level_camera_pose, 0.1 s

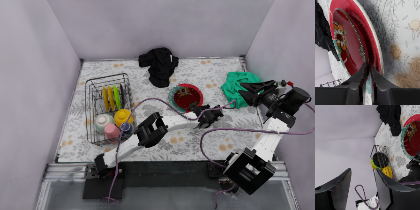R 351 652 465, -45 17 88, 13 98 -13, 42. L 179 925 524, 5 58 81, 21 79 -58, 4. Camera 960, -2 86 51, 100 3 0
R588663366455517588513598487042 L545731381505558581521579442004

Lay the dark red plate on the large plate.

R588663366455517587513598487042 L544730382503557582521580444000
